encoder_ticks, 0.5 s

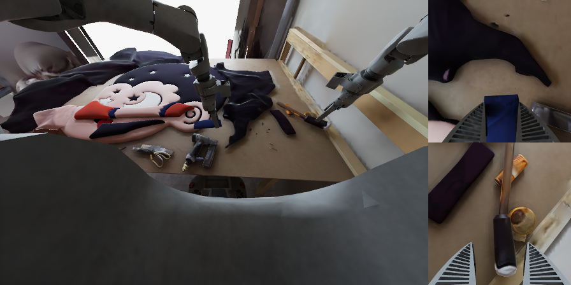R joints 48 -68 -157 -84 52 -39 38, 288 -557 112, 24 -7 -97, 66 -72 22, 83. L joints -21 26 118 -94 -65 48 -37, 255 13 91, 0 -22 -97, -100 -4 1, 50. Base. Head 0 54. Camera -227 27 557, 60 0 -80, 0 -100 0
2598,1279,258,1091,2640,1601,2478,83,1808,2349,3392,973,1309,2589,1631,50,0,0,2048,2047,2660

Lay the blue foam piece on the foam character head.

2598,1279,258,1091,2640,1601,2478,83,1813,2365,3414,1063,1342,2555,1579,6,0,0,2048,2047,2660
